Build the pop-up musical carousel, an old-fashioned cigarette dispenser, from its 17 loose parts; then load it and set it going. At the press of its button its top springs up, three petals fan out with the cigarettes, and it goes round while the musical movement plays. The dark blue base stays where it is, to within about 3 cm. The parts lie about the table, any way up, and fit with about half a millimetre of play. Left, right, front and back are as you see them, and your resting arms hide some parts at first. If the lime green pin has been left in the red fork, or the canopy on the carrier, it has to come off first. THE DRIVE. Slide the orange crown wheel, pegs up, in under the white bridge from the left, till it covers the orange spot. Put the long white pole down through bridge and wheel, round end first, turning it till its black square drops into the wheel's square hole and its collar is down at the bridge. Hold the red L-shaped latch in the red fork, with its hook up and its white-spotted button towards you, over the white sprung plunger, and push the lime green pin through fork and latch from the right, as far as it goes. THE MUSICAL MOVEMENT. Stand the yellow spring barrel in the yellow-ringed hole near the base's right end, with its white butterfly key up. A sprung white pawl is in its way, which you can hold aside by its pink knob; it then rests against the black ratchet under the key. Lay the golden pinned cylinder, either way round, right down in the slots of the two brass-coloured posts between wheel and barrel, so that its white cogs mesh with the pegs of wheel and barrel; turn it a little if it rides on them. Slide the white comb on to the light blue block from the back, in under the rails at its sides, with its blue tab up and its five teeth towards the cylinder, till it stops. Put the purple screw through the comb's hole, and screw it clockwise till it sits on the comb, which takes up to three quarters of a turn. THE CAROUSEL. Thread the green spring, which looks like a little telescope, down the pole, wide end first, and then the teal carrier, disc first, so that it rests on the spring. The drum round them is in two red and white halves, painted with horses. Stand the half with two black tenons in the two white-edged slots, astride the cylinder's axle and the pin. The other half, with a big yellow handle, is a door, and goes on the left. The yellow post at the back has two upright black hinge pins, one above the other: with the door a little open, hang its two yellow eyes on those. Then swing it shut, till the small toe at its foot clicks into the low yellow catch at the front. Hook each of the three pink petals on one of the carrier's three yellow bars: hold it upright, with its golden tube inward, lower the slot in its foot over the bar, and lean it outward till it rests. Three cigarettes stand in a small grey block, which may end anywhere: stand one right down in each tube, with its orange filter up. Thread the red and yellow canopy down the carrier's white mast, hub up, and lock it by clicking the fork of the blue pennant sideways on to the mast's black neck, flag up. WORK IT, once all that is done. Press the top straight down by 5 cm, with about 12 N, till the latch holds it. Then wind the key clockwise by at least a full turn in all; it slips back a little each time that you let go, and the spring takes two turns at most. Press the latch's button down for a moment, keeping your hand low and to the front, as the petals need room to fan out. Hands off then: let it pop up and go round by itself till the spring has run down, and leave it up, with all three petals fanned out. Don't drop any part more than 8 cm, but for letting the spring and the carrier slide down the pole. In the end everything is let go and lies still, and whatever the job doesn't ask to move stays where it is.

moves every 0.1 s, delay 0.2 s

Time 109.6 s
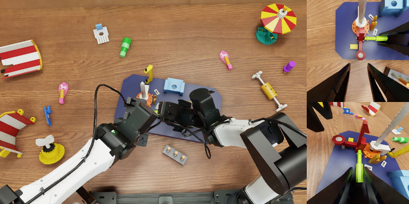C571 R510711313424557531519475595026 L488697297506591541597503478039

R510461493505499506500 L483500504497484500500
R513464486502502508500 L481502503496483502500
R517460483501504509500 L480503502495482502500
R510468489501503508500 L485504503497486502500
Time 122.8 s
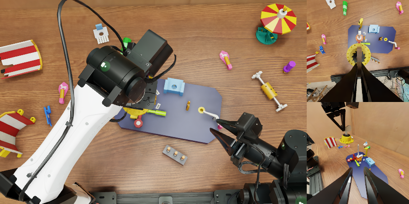C571 R540658289428530563565497576026 L495647305502597525597504475008

L541504504498518498492
L543510504497518499492
L545512505497519498492
L544513505498518498492
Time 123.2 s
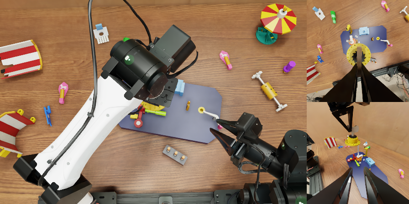C571 R540658289428530563565497576026 L505647307507597525591504459008

L545517508498517497492
L545519510499516497492
L547522513500515496492
L545527513499514497492
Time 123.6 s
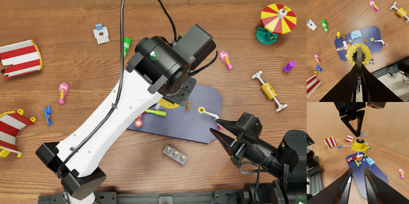C571 R540658289428530563565497576026 L517651311512596525584504445008

L542531513499513497492
L539532513499512497492
L536536511498512498492
L533543509497511500492
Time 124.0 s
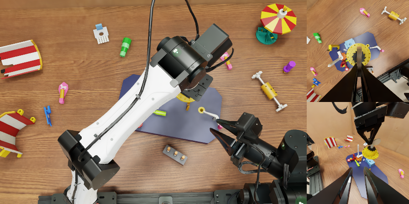C571 R540658289428530563565497576026 L528658317518594528577504437008

L532549509496511501492
L530553506495511501492
L529553505495511501492
L526550502495510501492
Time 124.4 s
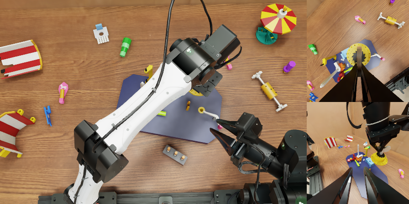C571 R540658289428530563565497576026 L537667324521593530572505431008

L521547498496508501492
L517544494495507501492
L512536492495506501492
L510533491495505501492
